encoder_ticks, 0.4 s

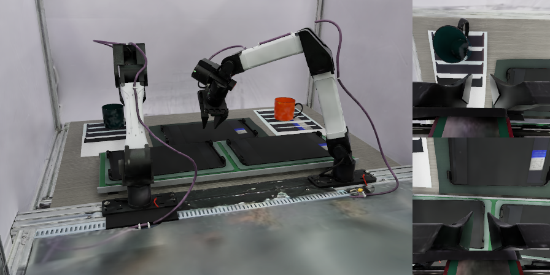R joints 58 108 87 -42 29 50, 286 40 114, 62 9 -78, 4 -100 -9, 37. L joints -3 131 120 -41 -3 -3, 568 283 113, 62 1 -78, 2 -100 0, 43. Camera -914 343 565, 90 -22 -38, -24 -97 0
2703,3279,3043,1575,2377,2620,37,2017,3539,3411,1586,2018,2013,43

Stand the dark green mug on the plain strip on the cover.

2703,3279,3043,1575,2377,2620,38,2053,3533,3413,1678,2046,2052,42
